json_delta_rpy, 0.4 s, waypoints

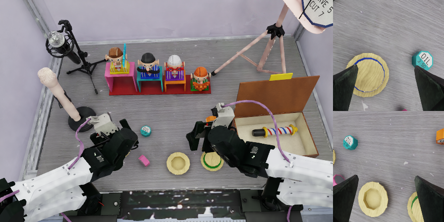R 198 -73 132, 78 40 -49, 23 -90 -37, 81. L 224 210 80, 83 15 -53, 32 -92 24, 80. Camera -167 13 957, 49 3 -87, -2 -100 -4

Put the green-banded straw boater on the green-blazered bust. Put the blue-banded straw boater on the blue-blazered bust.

{"right": {"position": {"x": -33.6, "y": -33.8, "z": -25.6}, "rotation": {"roll": -13.3, "pitch": 4.0, "yaw": 8.7}, "grip": 0.94}, "left": {"position": {"x": -0.9, "y": 0.3, "z": -1.4}, "rotation": {"roll": 0.3, "pitch": 0.5, "yaw": -0.1}, "grip": 0.93}}
